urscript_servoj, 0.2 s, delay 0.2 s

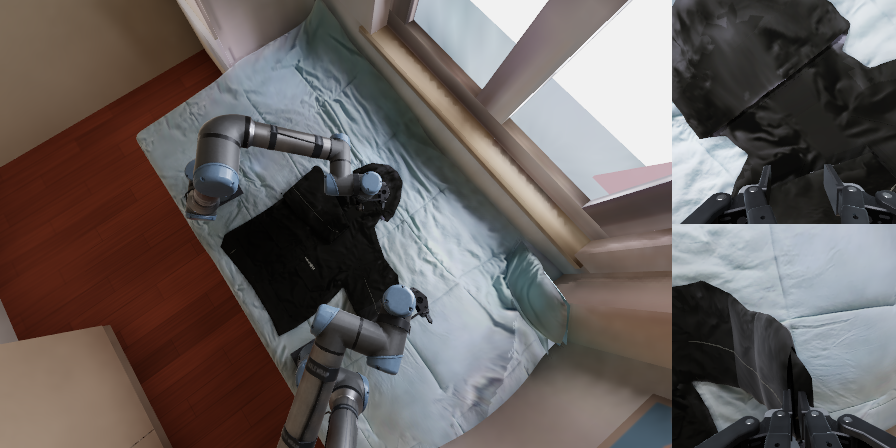R joints -51 -70 -108 -105 78 48, 340 -427 373, -4 -30 -95, -14 -94 31, 9. L joints -120 -121 -83 -69 98 3, 524 44 168, 2 15 -99, -56 -82 -14, 50. Camera 247 -220 1318, 11 18 -98, 86 -52 0
servoj([-0.8904, -1.2265, -1.8839, -1.8338, 1.3671, 0.8444]) # right
rq_move(229) # right
servoj([-2.0958, -2.1206, -1.4509, -1.2048, 1.7170, 0.0575]) # left
rq_move(109) # left

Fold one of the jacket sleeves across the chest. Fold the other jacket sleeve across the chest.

servoj([-0.6389, -1.4622, -1.6106, -1.8619, 1.4672, 1.0835]) # right
rq_move(255) # right
servoj([-1.8805, -2.2078, -1.3083, -1.1920, 1.6066, 1.0147]) # left
rq_move(110) # left
